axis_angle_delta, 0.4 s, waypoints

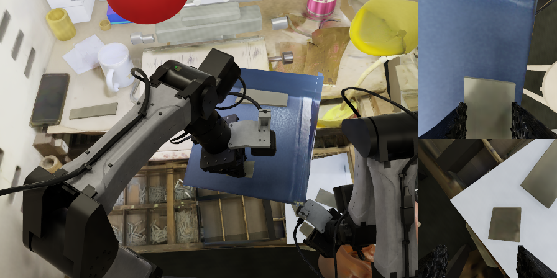R 196 -143 -180, 21 38 -90, 84 -53 -3, 53. L 216 43 165, -9 -40 -91, -100 1 10, 33. Camera -111 24 816, 51 11 -86, 7 -99 -8

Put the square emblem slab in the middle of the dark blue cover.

right position: 2.6 0.4 -1.0; rotation: -0.29 -0.84 -0.46 9.0
left position: -0.1 -1.2 0.0; rotation: -0.18 -0.71 -0.68 6.7; gripper: 0.0
